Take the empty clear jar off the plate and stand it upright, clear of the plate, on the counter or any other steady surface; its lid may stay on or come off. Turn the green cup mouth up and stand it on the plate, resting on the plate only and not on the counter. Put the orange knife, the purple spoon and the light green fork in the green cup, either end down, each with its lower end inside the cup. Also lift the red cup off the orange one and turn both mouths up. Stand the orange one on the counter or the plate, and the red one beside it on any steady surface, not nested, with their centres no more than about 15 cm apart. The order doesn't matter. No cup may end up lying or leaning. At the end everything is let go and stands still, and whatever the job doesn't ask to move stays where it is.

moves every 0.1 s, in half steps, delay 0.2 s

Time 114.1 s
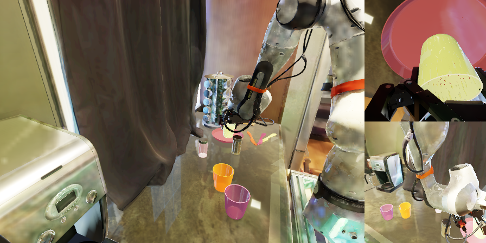C522 R569609491496590543400500492076e593472391

R502506494
R502506494
R502506494
R502506494
R502506494
R502506494
R502506494
R502506494498502498514
R502506494498500498512
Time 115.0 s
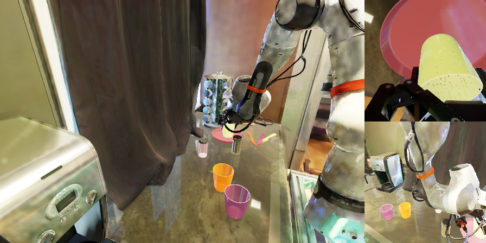C522 R569609491496590543400500492076e593473392

R502506494498500498512
R502500496498500500507
R500488502
R498478506
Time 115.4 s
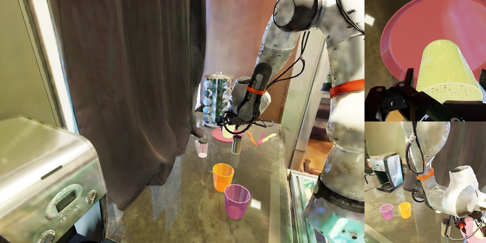C522 R569612489498591542400501492088e592473392

R498478506
R498480506
R498486504
R500492500
